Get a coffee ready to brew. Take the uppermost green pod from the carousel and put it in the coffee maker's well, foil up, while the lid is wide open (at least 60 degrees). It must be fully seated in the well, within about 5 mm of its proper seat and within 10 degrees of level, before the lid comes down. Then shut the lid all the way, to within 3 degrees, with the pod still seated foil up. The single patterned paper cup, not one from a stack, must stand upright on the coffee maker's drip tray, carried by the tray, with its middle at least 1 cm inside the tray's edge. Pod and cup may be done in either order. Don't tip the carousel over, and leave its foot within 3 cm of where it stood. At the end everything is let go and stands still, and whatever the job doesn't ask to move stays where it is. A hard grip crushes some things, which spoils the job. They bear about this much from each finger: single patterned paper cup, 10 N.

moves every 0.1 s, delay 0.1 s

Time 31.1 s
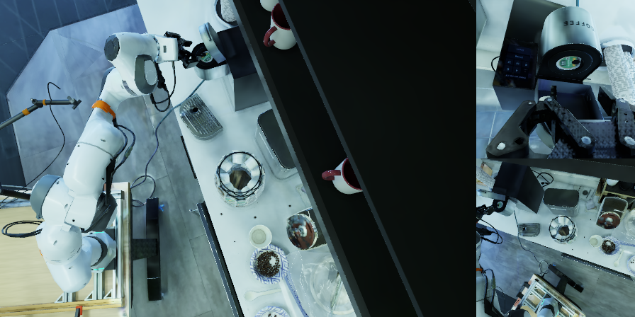C577 R462779415555573540442499581061e392732274

R497504497497500502500
R497502498498500502500
R497501499
hold
hold
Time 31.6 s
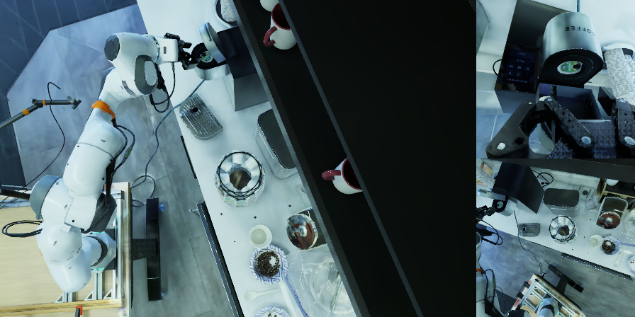C577 R461780414554575539442499582061e391732274

hold
R502498501
R502498501
R501498501
hold
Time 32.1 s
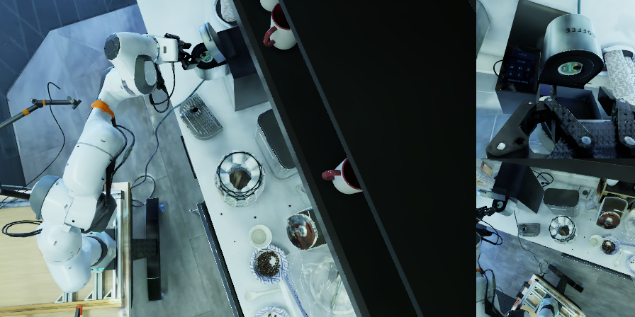C577 R462780414554575538442500581061e391732274

hold
hold
hold
R501484503501499498460
R502468505503499496460
R502450506504500494460
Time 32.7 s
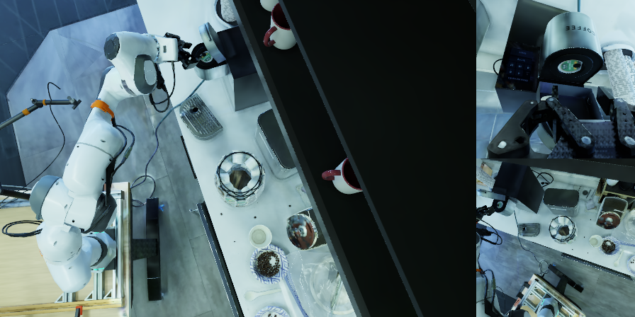C577 R462777414554574540441500581048e391732274

R502439506505500492460
R506434506504500493461
R511434508503500494471
R524445511502501496481
R536458517501500498491
